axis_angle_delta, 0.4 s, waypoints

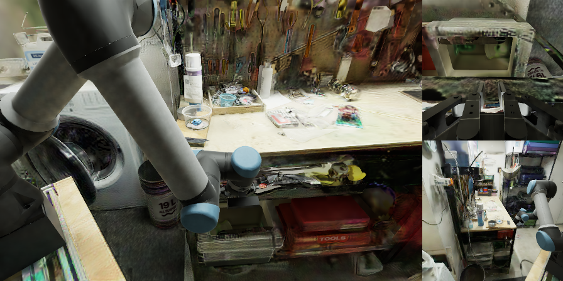R 566 -243 -165, 26 33 -91, -79 61 0, 20. Camera 163 -582 414, 55 63 -54, 75 -67 -2

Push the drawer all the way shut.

position: 0.3 0.5 -0.1; rotation: 0.91 -0.28 0.32 0.2
